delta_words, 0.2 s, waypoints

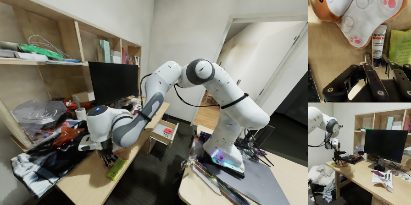R -195 533 295, 1 100 2, 91 0 -41, 27. Camera 554, 5 42 91, 99 -12 0

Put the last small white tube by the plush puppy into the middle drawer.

R left 3 down 5 near 5 tipnear 1 cw 1
